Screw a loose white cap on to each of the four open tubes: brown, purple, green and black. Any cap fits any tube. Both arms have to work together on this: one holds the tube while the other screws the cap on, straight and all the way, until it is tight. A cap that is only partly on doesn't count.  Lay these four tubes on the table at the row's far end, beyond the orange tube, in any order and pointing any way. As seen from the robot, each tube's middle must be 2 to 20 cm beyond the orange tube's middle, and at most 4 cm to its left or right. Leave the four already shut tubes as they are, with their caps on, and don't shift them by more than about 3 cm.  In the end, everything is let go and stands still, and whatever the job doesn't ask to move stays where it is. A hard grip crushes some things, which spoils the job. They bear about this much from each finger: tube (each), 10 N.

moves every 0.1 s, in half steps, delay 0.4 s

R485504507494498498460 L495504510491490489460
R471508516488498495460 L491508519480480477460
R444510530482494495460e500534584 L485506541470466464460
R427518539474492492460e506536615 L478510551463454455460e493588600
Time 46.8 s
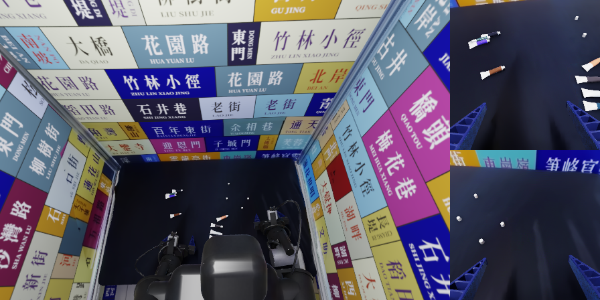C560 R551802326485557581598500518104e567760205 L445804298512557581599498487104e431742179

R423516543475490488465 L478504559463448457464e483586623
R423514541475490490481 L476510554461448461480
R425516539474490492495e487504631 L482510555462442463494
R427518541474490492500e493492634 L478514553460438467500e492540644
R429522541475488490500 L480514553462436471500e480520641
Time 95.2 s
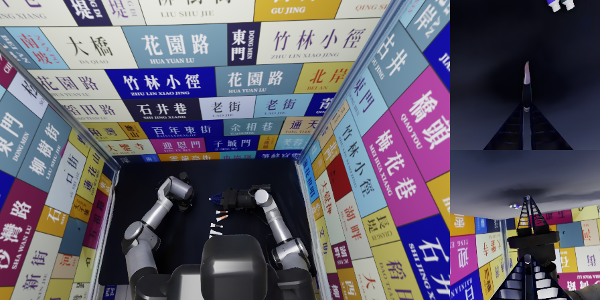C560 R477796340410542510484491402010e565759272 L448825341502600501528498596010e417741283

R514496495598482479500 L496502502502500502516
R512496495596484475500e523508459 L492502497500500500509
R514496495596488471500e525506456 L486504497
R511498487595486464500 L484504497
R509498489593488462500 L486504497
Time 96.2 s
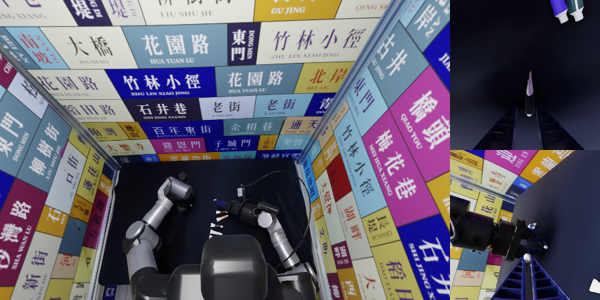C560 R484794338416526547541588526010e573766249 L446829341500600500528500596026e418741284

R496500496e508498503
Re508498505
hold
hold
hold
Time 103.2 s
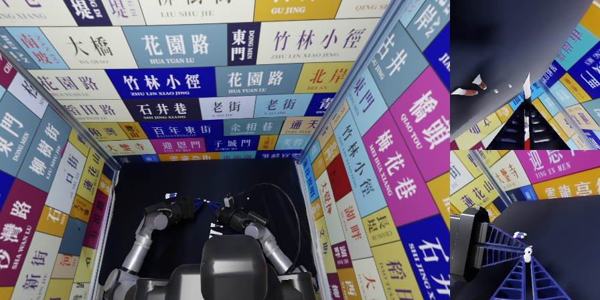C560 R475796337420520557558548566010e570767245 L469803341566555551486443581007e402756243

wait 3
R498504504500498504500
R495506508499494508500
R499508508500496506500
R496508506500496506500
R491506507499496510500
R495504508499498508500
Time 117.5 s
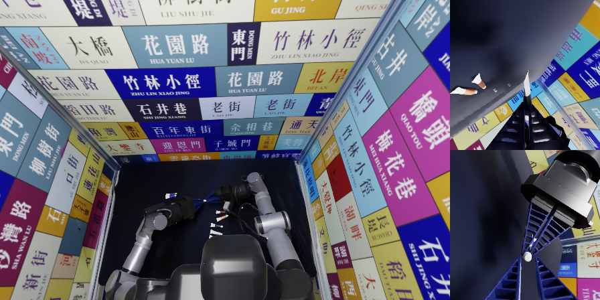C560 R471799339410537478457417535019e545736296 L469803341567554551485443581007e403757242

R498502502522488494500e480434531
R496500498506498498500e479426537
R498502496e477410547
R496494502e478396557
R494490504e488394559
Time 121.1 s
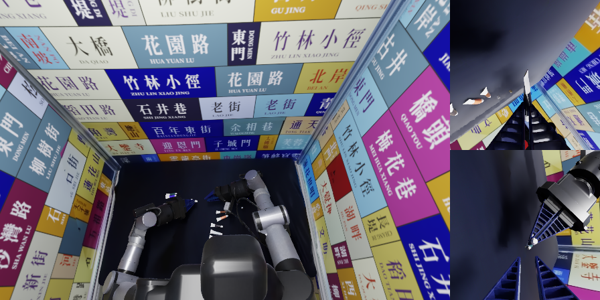C560 R471799339413544477452414516021e543729299 L457807342567554551485443581007e401755242

R518524527552482496500e511526487
R516524527555478494500e513532483
R514520525559476494500e513528483
R512516523561474494500e518536477
R509516517565470494500e518540473
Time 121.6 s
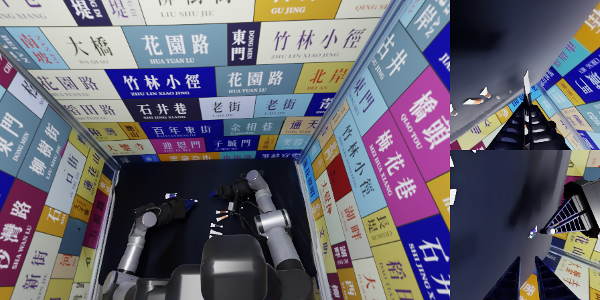C560 R474804345416552485451415480021e545734297 L457807342567554551485443581007e401755242

R503512512565468492500e516538471
R500508506565466492500e516538469
R494504500567464493500e518538467
R490500495565466494500e518538465
R485494487563466494500e517536463
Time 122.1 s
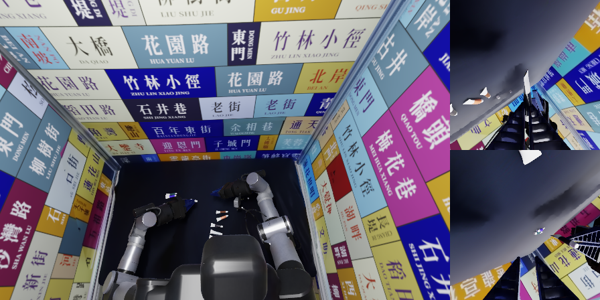C560 R478809352421561498459445428021e549742292 L457807342567554551485443581007e401755242

R481490483561466494500e514532465
R477486478558466496500e514528467
R476482474556468498500e512526467
R474480470552470498500e512524467
R474480470548472497500e510520469
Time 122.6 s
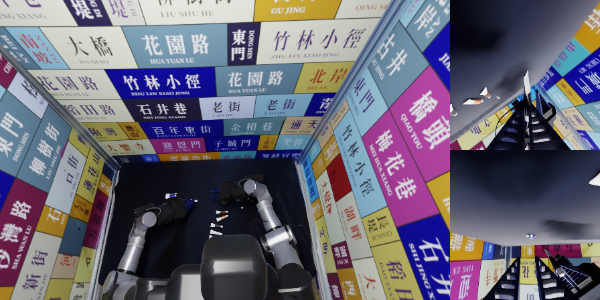C560 R476809351424564511487502401021e553752283 L457807342567554551485443581007e401755242

R476478470544476499500e510518473
R478478472538480501500e508516472
R480482473532482500500e506512478
R483484479524486502500e505510482
R489488483518490501500e503506486
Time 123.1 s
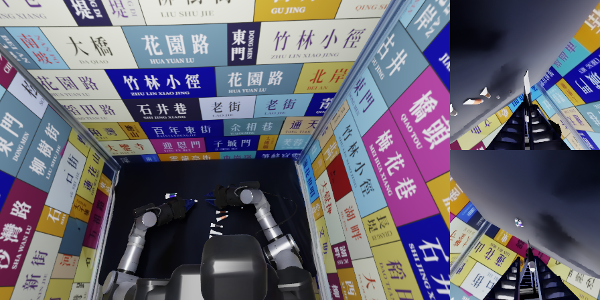C560 R469804345421558519516551415021e556758275 L457807342567554551485443581007e401755242

R495492492510496501500e503504490
R498496496e502502496
hold
hold
hold
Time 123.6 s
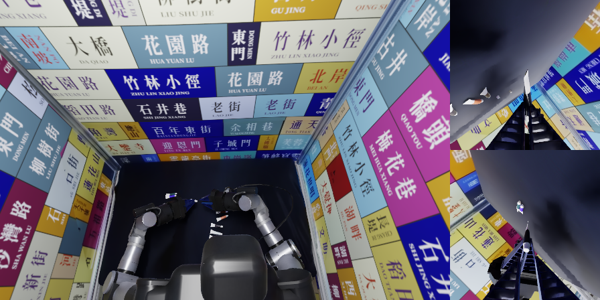C560 R464800338417551522527571436021e558761270 L457807342567554551485443581007e401755242

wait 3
R496504502
R490506503
R486504503
R486502503e513488521
R486504501e518486523
R490510501
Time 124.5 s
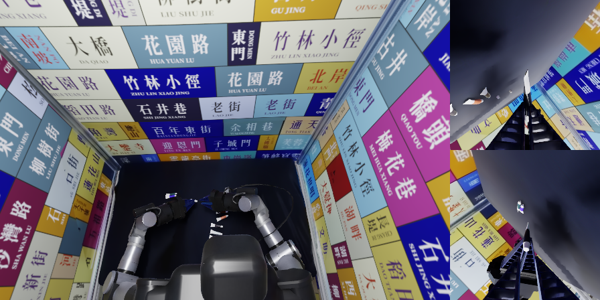C560 R464800338417551523527572436021e558761269 L457807342567554551485443581007e401755242

R488506501
R486504503
R484504501e503488516
R486504501e507486521
R490508501
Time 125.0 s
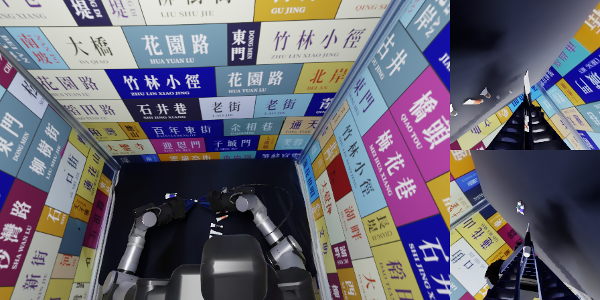C560 R461801339417551523527572436021e559759273 L457807342567554551485443581007e401755242

R488506501
R492502501
hold
hold
hold
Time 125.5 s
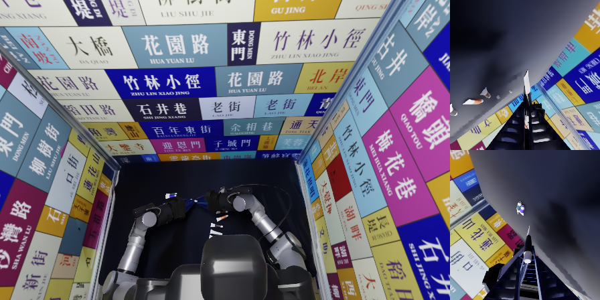C560 R458803340417551523527572436021e559758276 L457807342567554551485443581007e401755242

hold
R498498500500500500487
R498500500500500500487
R498500500502498500494
hold
hold
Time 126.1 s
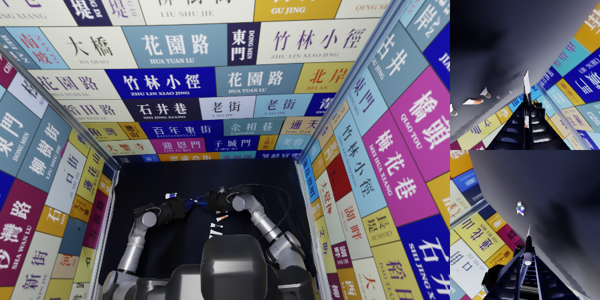C560 R458803340417551522527572436017e558757276 L457807342567554551485443581007e401755242

hold
hold
hold
hold
hold
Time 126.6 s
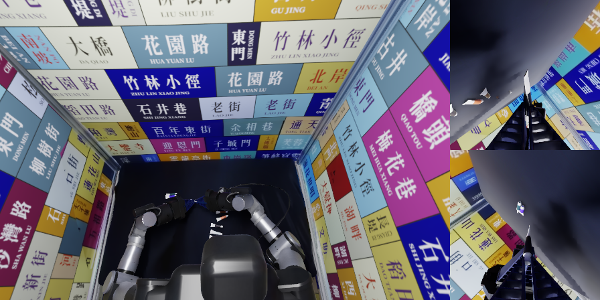C560 R457803340417551522528572437010e558757276 L457807342567554551485443581007e401755243

R500498500492504501500
R500498500486510503500
R498500500486510505500
R500500500500500500500
R500500500500500500500
hold
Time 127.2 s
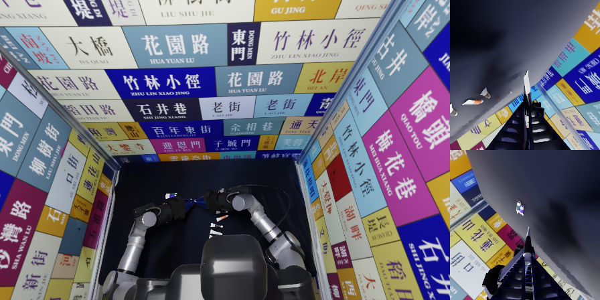C560 R457803340417552522527571435010e558757276 L457807342567554551485443581007e401755243

hold
hold
R500500500494504502500
R500500500488508503500
R502498498488508503500
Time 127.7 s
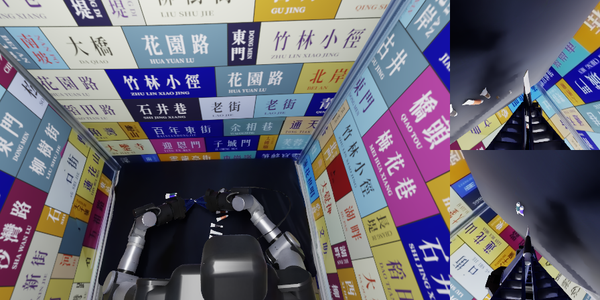C560 R457803340417552522524568430010e558758276 L457807342567554551485443581007e401755243

R500500500500500500500
R500500500500500500500
hold
hold
hold
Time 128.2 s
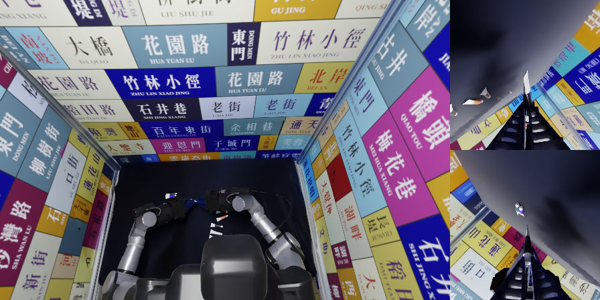C560 R458803340417552522520563425010e558758275 L457807342567554551485443581007e401755243

R500500500494504502500
R500500500488508503500
R500500500488508503500
R500500500488508503500e512494507
R500500500488508503500e515492509
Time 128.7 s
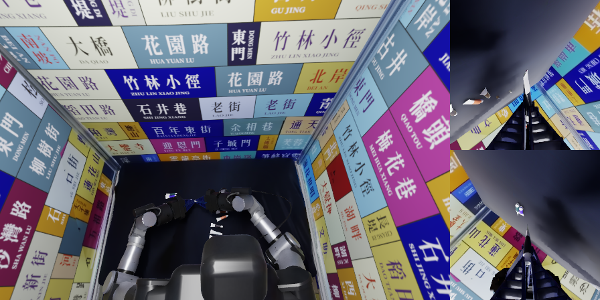C560 R458803340417552522518562424010e558758275 L457807342567554551485443581007e401755243

R500500498490506503500
R500500498488506503500
R500500500486508503500
R500500500500500500500
R500500500500500500500
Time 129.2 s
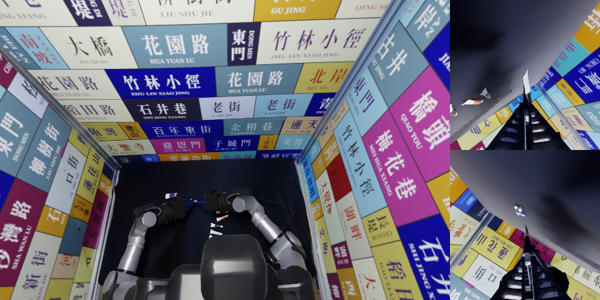C560 R458803340417552522511553416010e559757276 L457807342567554551485443581007e401755243

hold
hold
hold
R500500500490506503500
R500502500480512505500
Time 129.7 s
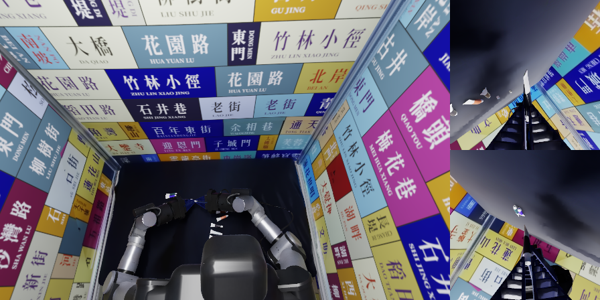C560 R458803340417552522507548412010e559758276 L457807342567554551485443581007e401755243

R500502500488508503500
hold
hold
hold
hold
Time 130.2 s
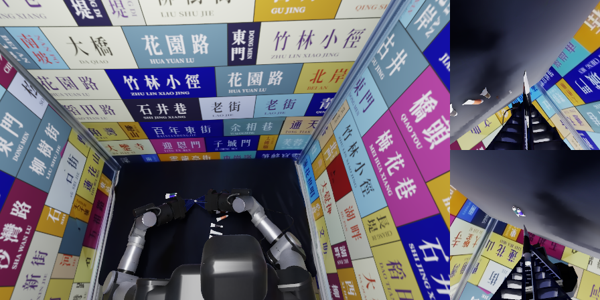C560 R457803340417552522501540408010e559758275 L457807342567554551485443581007e401755243

R502500500500500500513
R502500500500500500513
R502502500500500500509
R502502500
hold
hold
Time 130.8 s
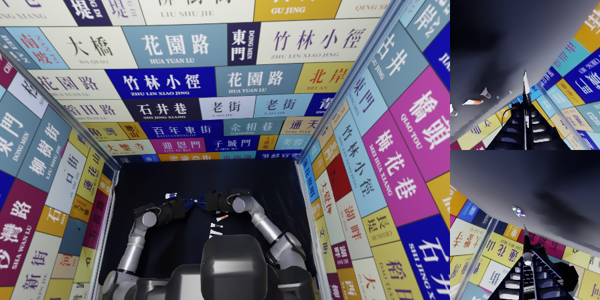C560 R457803340417552522500540408017e559758275 L457807342567554551485443581007e401755243

hold
R510494497
R520488495
R538484495509490483500
R553482494518482467500
R582476500532464448500 L522506498491498511500
R610484502537448434500e557416572 L544510497480498523500
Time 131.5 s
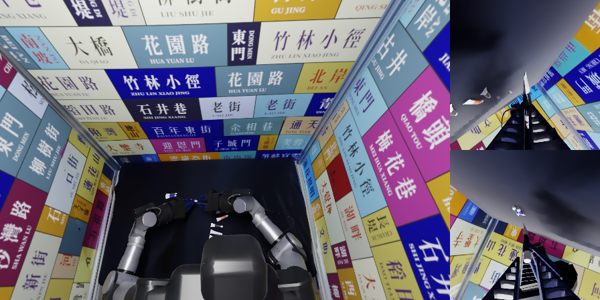C560 R459802339417552522500539408022e561757276 L457807342567554551485443581007e401755243

R623488517535442434500 L577508495474502528500
R568496509519466463500 L560508498480500525500
R571500513514466465500 L574510497476500532500
R610510510518442449500 L591528494461496545500
R628504529518434445500 L616520500461498545500
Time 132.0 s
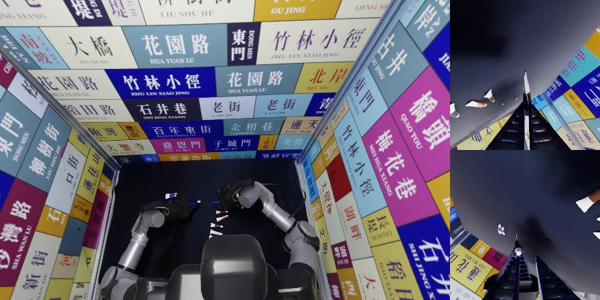C560 R481800339440579515545549425022e573745286 L463809341559567545488452587007e401753248

R627512525509432451500 L600542499461496549500
R626512527507432454500 L592556498460496551500
R624514527503432462500 L554554498469496542500
R620516526498430466500 L520546501478494533500e633446541
R595514523500448478500 L496534504489496519500
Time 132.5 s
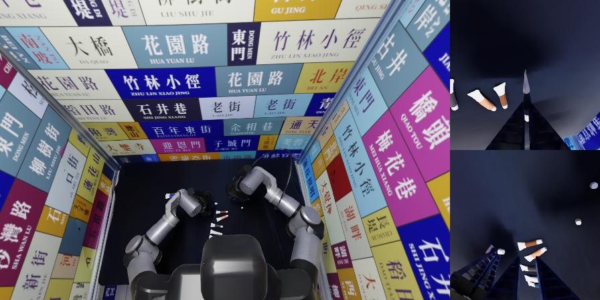C560 R508801342472596506591528469022e574730296 L485817339527594520497480598007e421751273

R567510515499466488500 L494520504498498506500
R537504509500484494500 L492512501
R512500505 L498506500
hold
hold
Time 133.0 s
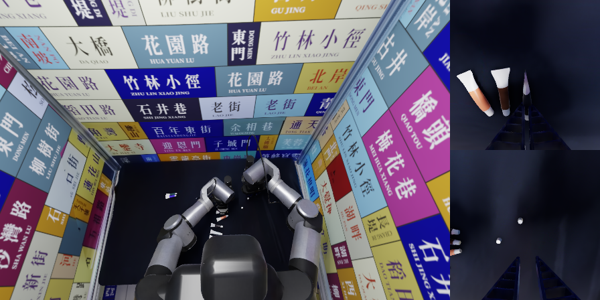C560 R536805348499600500596501527022e571723300 L496827339501600500497500600007e454741289

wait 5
R496504496 L498504500500500500514
R490508493 L498504500500500500514
R483514487 L500500500500500500508
R477520480 L500496500
R475520480 L496470502
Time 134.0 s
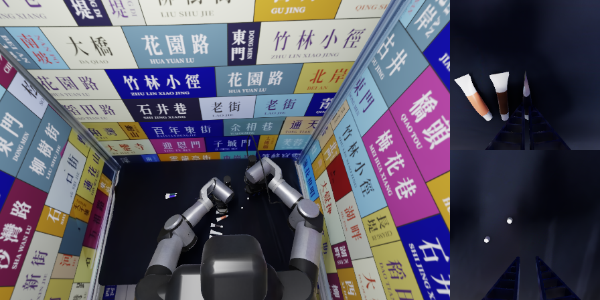C560 R539805349500600500595500530022e572722300 L496828339500600500496500600007e454741289

R477520480 L490448501
R477520480 L455422513502498500500e426478521
R477522480 L421406519502496500500e400470521
R475522480 L379428534506496502500
R477522480 L376460532506494498500
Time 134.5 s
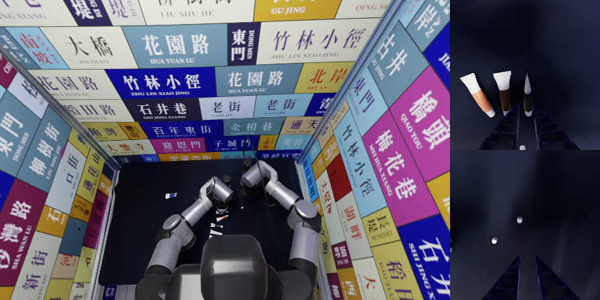C560 R534809346501600501595499530022e571724300 L495824339500600499496501600020e451741289

R477522480 L360492528504490500500
R479522483 L364506529504490500500
R479524483 L362520529504490500500
R479524483 L362530529504490500500
R481526483 L366540525502488500500
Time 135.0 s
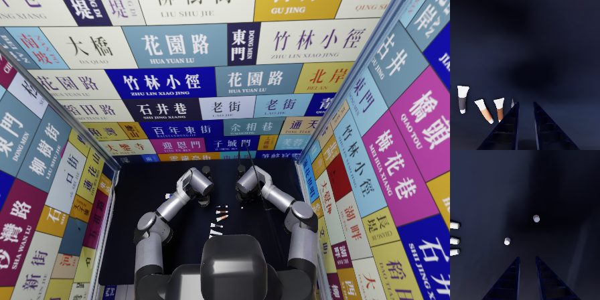C560 R528814342501600501595499530022e568728299 L468809345500600502491498600020e428736291

R483526485 L372546525502488500500
R491522487 L403544517502490500500
R497518492 L433542509502492502500
R500512496 L472524506
R500506498 L492506501
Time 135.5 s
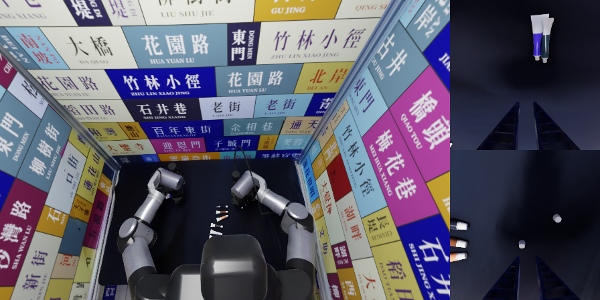C560 R522820338500600501595499531022e565731298 L433816353500600506484494599020e414735286

L500496504
L500496504
L498498504
hold
hold
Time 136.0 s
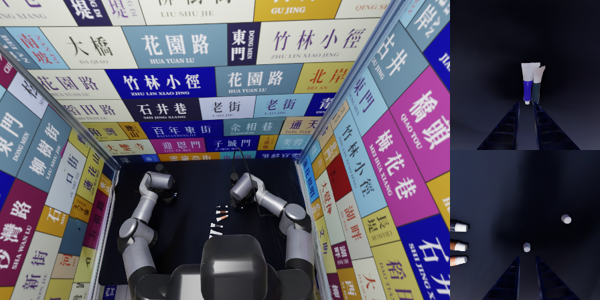C560 R521822337500600500595499531022e564732298 L422823354499600506480493598020e414735286

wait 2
R500504498 L498504500500502498494
R498508500 L496508498500504498494
R500508500 L496508496
R500506500 L498510494498504500500
R502508500 L498514496498506500500
